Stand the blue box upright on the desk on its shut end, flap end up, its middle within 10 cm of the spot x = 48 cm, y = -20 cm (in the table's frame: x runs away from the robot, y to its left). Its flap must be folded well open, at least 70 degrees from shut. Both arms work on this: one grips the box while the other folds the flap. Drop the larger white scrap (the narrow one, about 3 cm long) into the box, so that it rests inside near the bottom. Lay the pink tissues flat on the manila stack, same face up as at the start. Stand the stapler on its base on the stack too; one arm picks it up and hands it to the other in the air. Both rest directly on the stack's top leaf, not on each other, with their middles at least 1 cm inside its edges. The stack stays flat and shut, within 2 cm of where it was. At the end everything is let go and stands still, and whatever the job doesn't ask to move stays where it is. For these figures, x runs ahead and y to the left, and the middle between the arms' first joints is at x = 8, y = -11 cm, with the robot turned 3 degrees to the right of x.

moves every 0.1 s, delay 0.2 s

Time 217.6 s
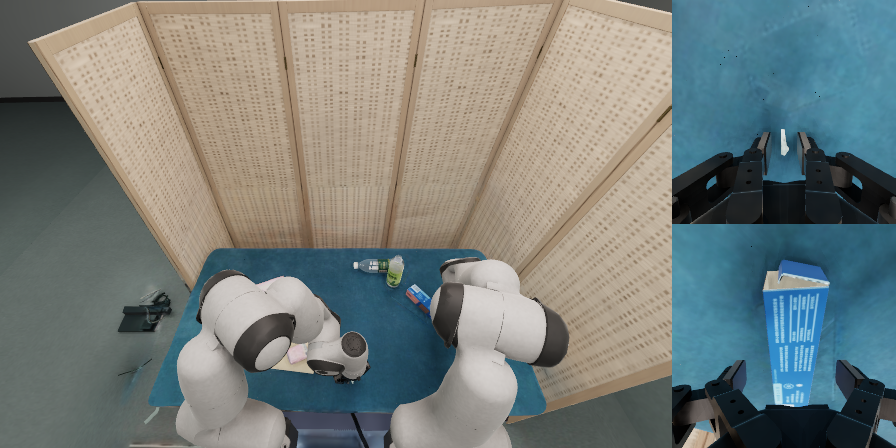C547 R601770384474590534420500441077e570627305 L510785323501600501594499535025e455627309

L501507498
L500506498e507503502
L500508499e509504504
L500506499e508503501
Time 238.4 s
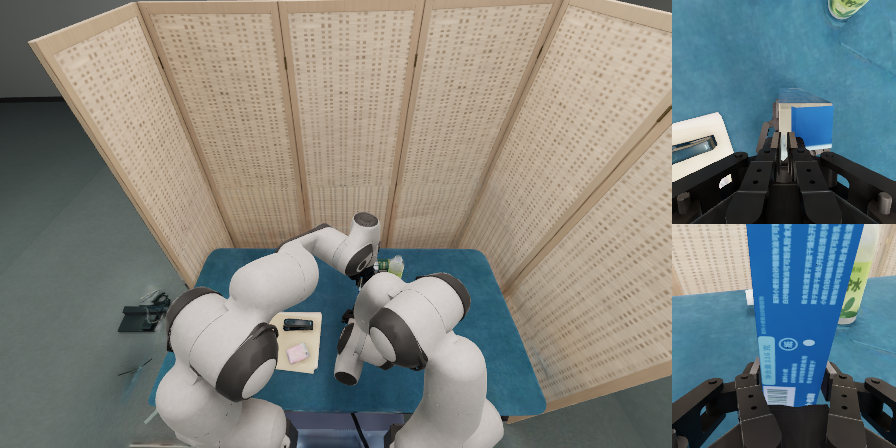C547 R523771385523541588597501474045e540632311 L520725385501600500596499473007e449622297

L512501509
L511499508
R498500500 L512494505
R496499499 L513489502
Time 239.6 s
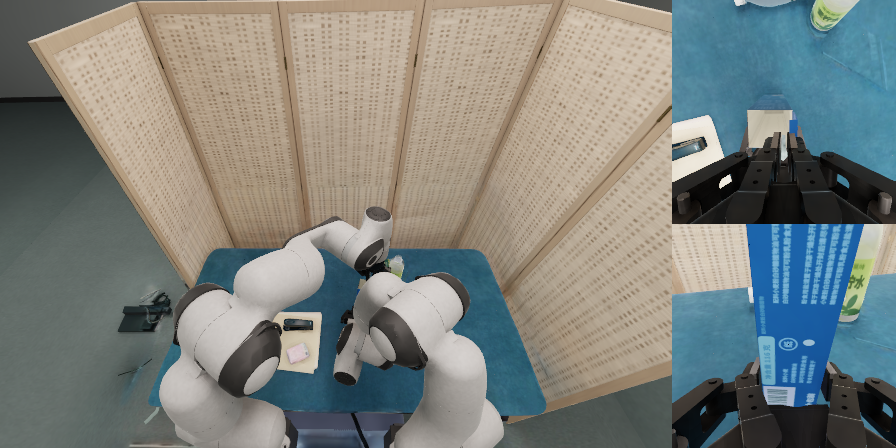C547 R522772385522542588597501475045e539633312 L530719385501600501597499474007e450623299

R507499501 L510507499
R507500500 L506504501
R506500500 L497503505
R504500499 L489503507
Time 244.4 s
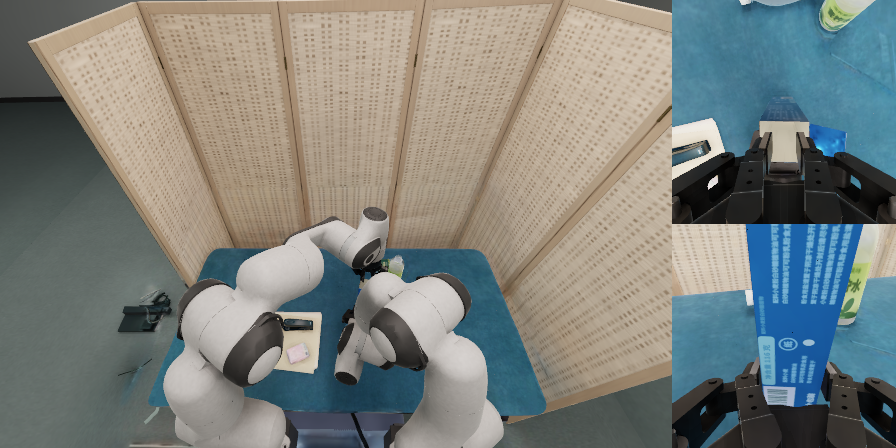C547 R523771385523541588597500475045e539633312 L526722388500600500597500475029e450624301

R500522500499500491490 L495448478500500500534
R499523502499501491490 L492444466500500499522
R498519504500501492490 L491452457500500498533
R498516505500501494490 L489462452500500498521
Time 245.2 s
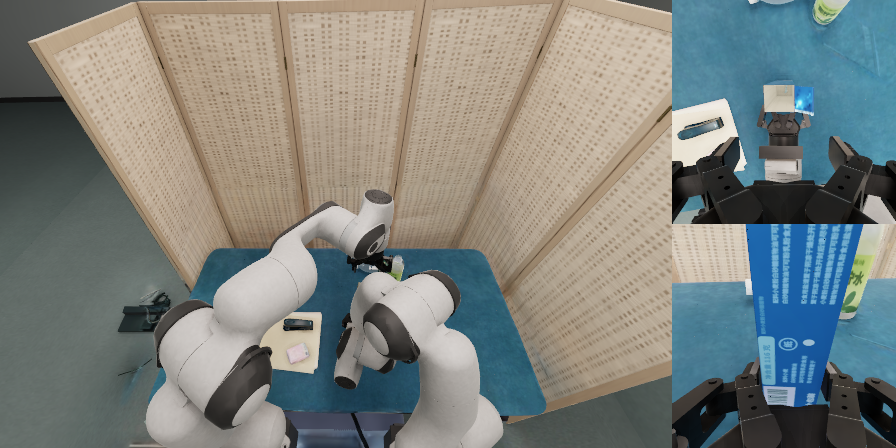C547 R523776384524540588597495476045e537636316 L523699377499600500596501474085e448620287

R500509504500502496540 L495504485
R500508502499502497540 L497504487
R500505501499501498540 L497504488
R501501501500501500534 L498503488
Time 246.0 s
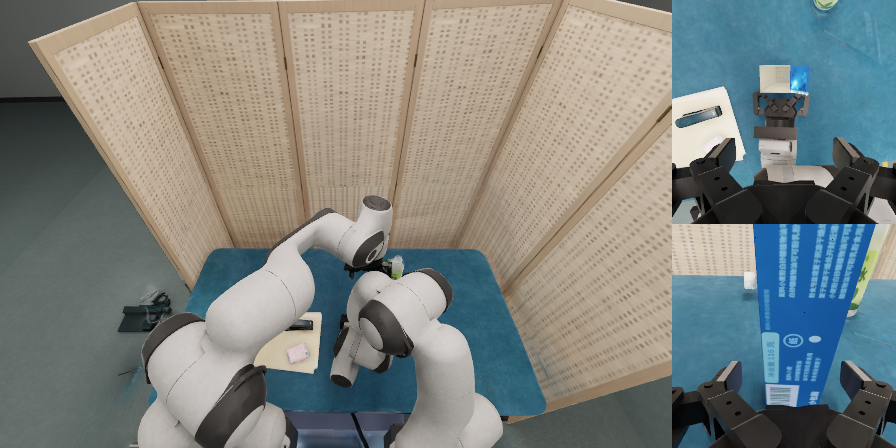C547 R523779386527539588596490474085e535639319 L522700372499600499597501475085e447620281

R500497499 L500500502
R500497499 L501501502
R500497499 L501501502
R500497499 L502501502
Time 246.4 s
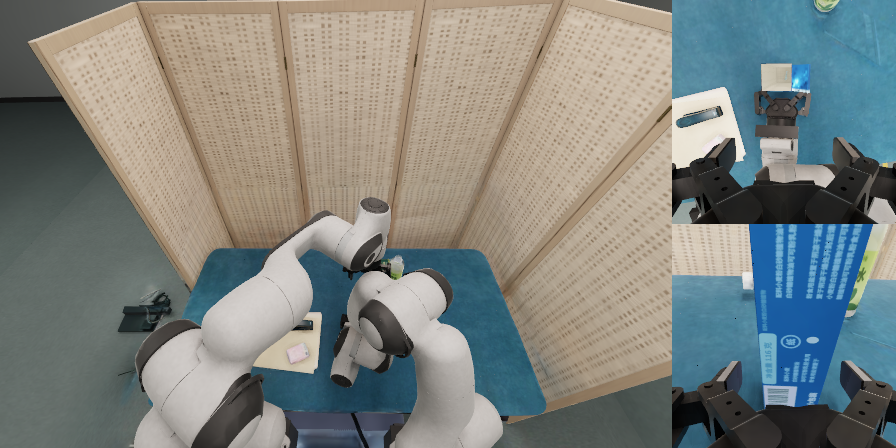C547 R523779386528539588596490474085e535639319 L521699371500600500597500475085e446620278

R500497499 L502501502
R498493491 L502501501
R497491484 L502501501
R495486471 L502501501
R492482462 L502501501
R491479457 L502501501
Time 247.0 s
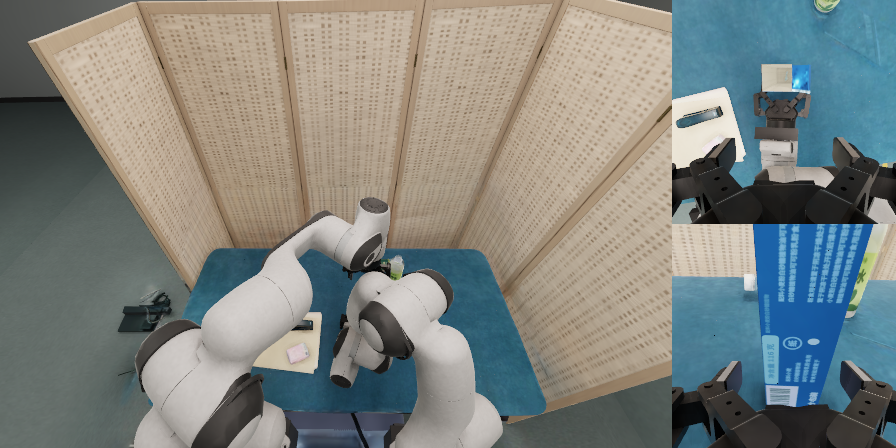C547 R523778384528540588596490474085e535637316 L521699372500600500597500475085e446620279

R491478458 L502501501
R494479465 L502500501
R497482472 L502499501
R500487482 L502499501
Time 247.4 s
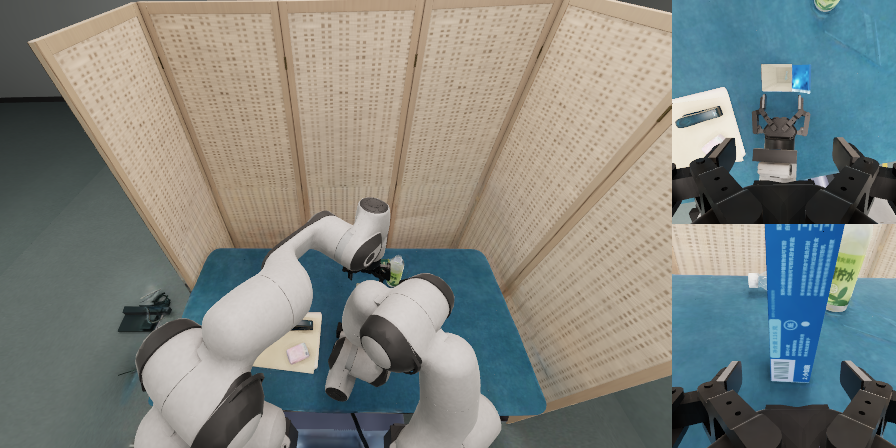C547 R519773372527541587596491474085e534633309 L521700372500600500597500475085e446620279

R502492490 L502498501
R503495495 L502498501
R503497497 L501498501
R503498497
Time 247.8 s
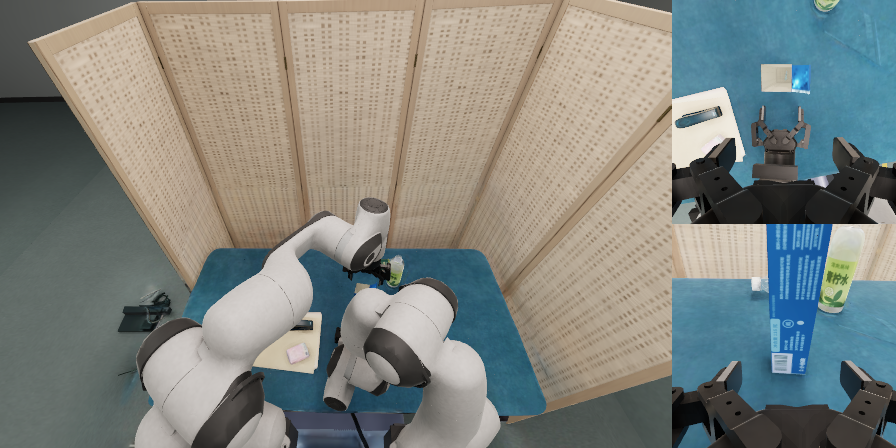C547 R518771368527540588596491475085e534631305 L521700372500600500597500475085e446620279

R503498497
R502498498
R502497499
R501498500
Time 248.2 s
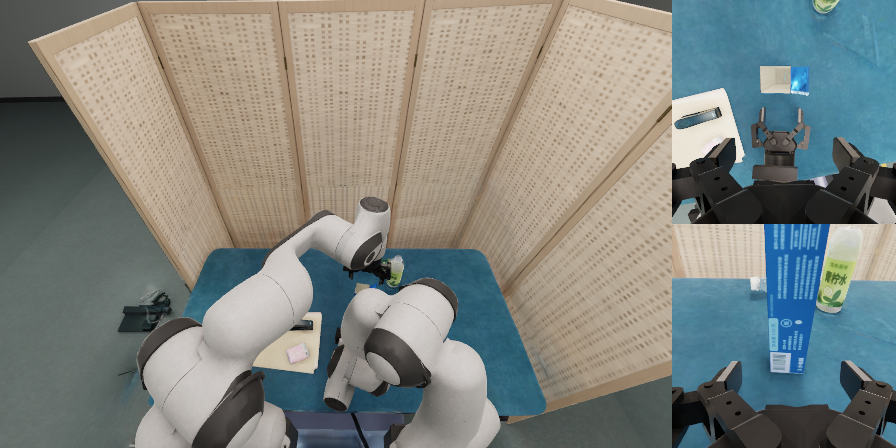C547 R518771368527540588596490475085e534631305 L522700372500600500597500475085e446620279

R502498501
R502499501
hold
hold
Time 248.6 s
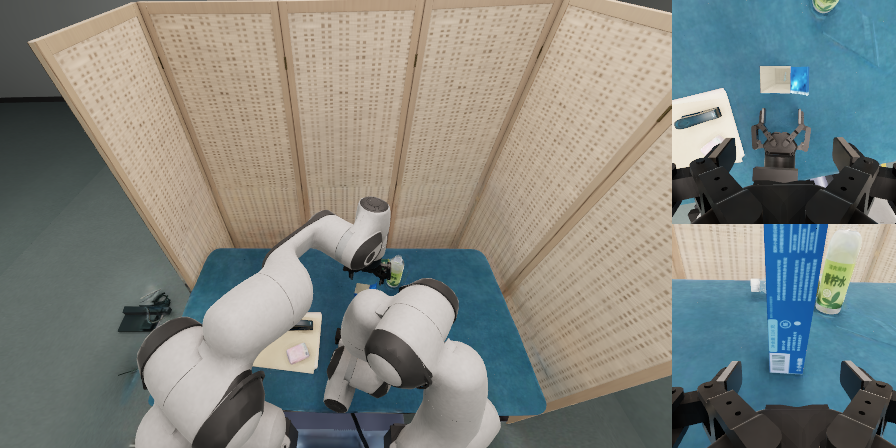C547 R519770367527540588596490475085e535630304 L522700372500600500597500475085e446620279

hold
hold
hold
hold
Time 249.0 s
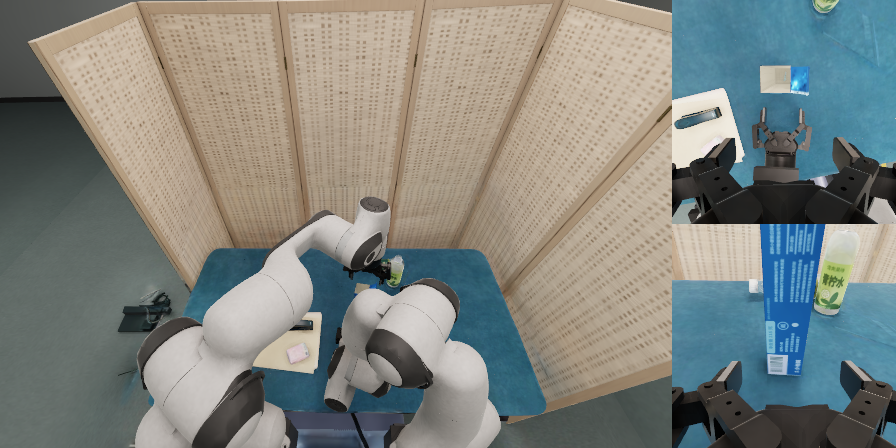C547 R519770368527539588596490474085e535630304 L522700372500600500597500475085e446620279

hold
hold
hold
hold
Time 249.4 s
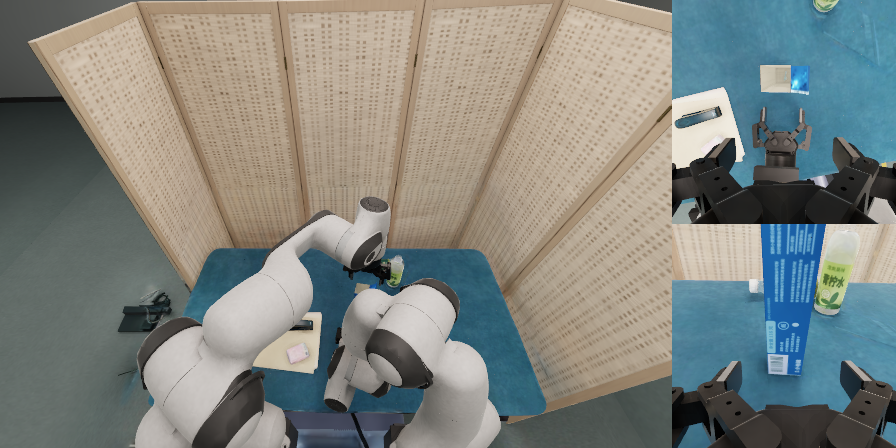C547 R519770368527539588596490474085e535630304 L522700372500600500597500475085e446620279

hold
hold
hold
hold
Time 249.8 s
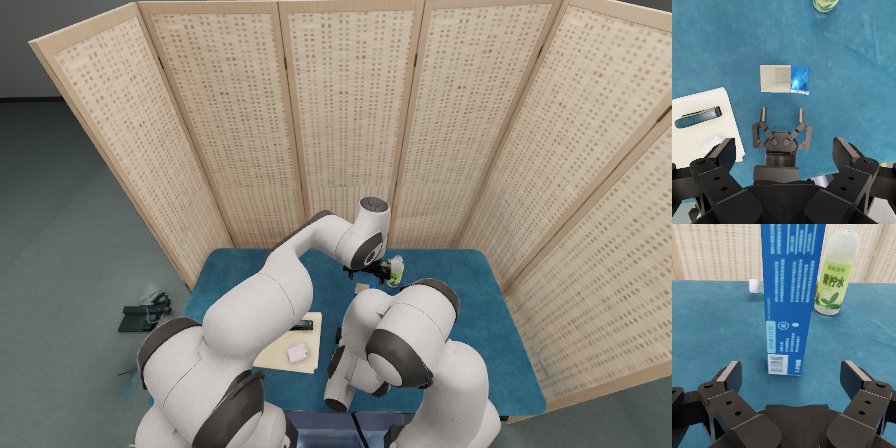C547 R519770368527539588596490474085e535630304 L522700372500600500597500475085e446620279

hold
hold
hold
hold
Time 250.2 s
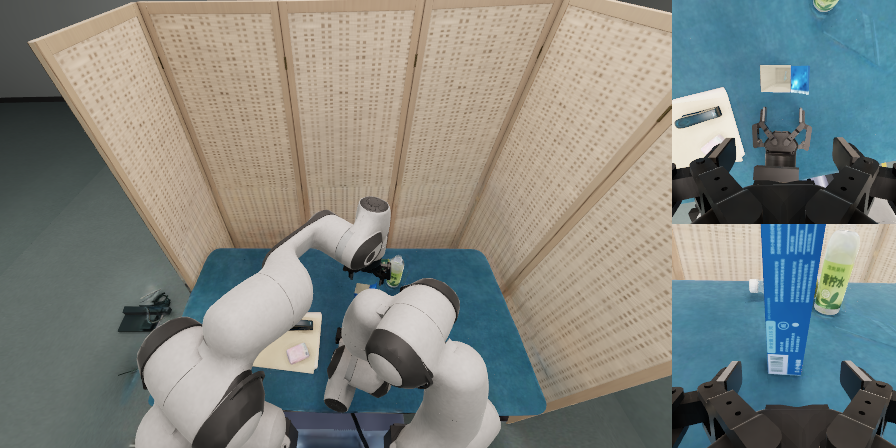C547 R519770368527539588596490474085e535630304 L522700372500600500597500475085e446620279

done
